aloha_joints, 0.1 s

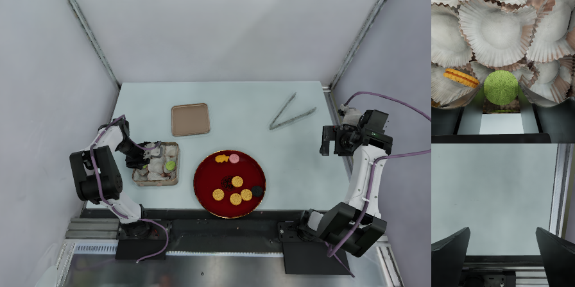R joints -28 69 67 -57 -15 -23, 254 -399 201, 56 0 -83, 1 -100 0, 85. L joints 14 95 60 -59 19 103, 270 351 52, 3 -34 -94, -100 -4 -1, 42. Camera -169 6 959, 51 3 -86, 2 -100 -2
[0.239, 1.664, 1.051, -1.022, 0.335, 1.797, 0.50, -0.481, 1.203, 1.171, -0.998, -0.267, -0.402, 1.00]

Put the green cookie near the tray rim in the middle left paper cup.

[0.238, 1.659, 1.054, -1.036, 0.331, 1.793, 0.37, -0.481, 1.203, 1.171, -0.998, -0.267, -0.402, 1.00]
